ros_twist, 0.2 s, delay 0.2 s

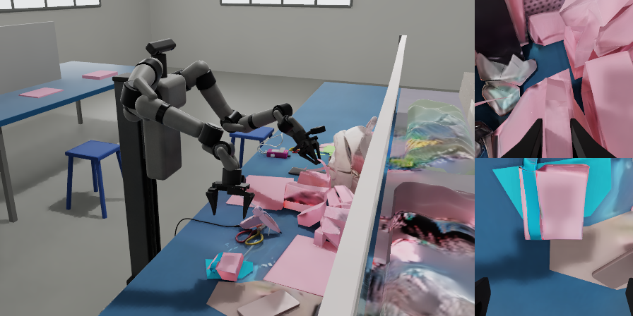R 457 -465 180, 2 -25 -97, 100 9 0, 89. L 619 70 180, 66 -30 -69, -41 -91 0, 18. Camera 917 -1654 821, -32 88 -34, 94 34 0

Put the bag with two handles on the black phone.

right_twist: {linear: {x: 0.000, y: 0.000, z: 0.000}, angular: {x: 0.00, y: 0.00, z: 0.00}}
right_gripper: {position: 0.090}
left_twist: {linear: {x: 0.000, y: 0.000, z: 0.000}, angular: {x: 0.00, y: 0.00, z: 0.00}}
left_gripper: {position: 0.013}
